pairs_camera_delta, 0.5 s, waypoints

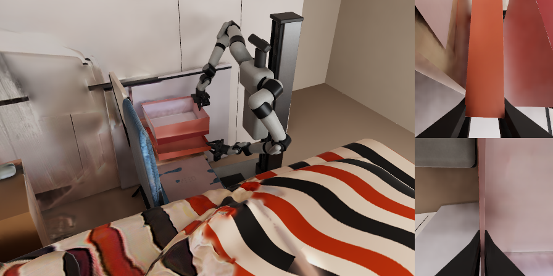R -45 -177 2218, -3 83 55, -93 17 -32, 3. L 2 46 2205, -94 -21 27, 2 -83 -56, 29. Camera 1320, 0 -83 -56

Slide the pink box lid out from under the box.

R: position x=+0 y=+0 z=+0 grip=-3 | L: position x=+80 y=+14 z=-99 rotation rx=-0.8 ry=+0.7 rz=-3.7 grip=-29
